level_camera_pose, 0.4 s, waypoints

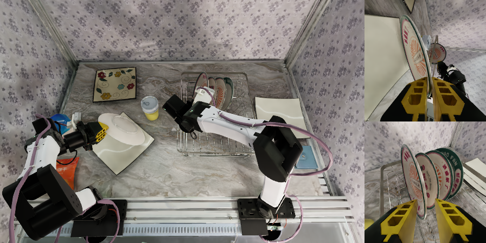R 82 697 472, 37 54 75, 90 0 -45, 30. L -286 684 365, 76 30 58, 21 -95 22, 4. Camera 852, -1 87 50, 100 1 0
R521674368537554575590500455030 L429671341576530558521405522004

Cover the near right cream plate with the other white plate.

R520674369537554575590500456000 L428673341575536555526407525019
